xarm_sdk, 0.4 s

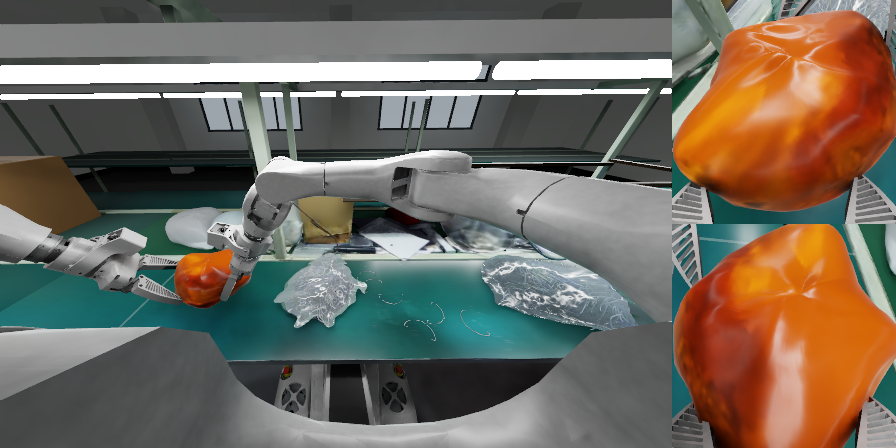R 183 340 147, 20 52 -83, 98 -8 19, 120. L 161 495 152, 41 -39 -82, -85 -50 -19, 120. Base. Camera -245 25 580, 87 0 -49, 0 -100 -1
right.set_servo_cartesian([182.6, 340.5, 146.6, 167.3, -31.6, 91.9])
right.set_gripper_position(850)
left.set_servo_cartesian([161.2, 495.3, 152.3, -166.9, -32.5, -66.8])
left.set_gripper_position(850)
base.move(0.0, 0.0, 0.0)

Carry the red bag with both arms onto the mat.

right.set_servo_cartesian([183.8, 376.4, 122.9, 167.6, -31.8, 93.1])
left.set_servo_cartesian([158.4, 530.6, 128.0, -167.1, -32.5, -65.3])
left.set_gripper_position(842)
base.move(0.0, 0.0, 0.4)
